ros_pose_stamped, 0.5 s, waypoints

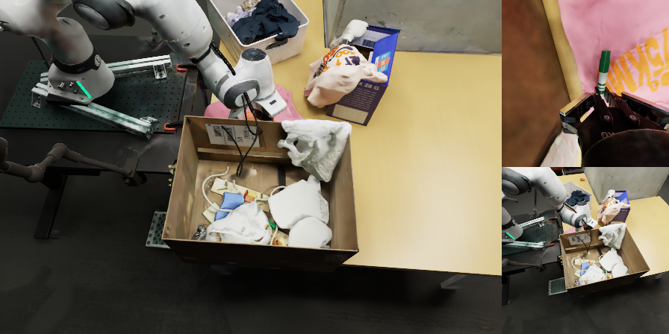R 620 -80 36, 18 -12 -98, 6 99 -11, 17. Camera 621 -731 1046, -5 46 -89, 99 10 0
pose: {position: {x: 0.6201, y: -0.0802, z: 0.0363}, orientation: {x: 0.025, y: 0.994, z: -0.060, w: 0.090}}
gripper: {position: 0.0168}

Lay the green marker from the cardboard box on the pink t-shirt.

pose: {position: {x: 0.6197, y: -0.0777, z: 0.0293}, orientation: {x: 0.020, y: 0.994, z: -0.048, w: 0.093}}
gripper: {position: 0.0003}
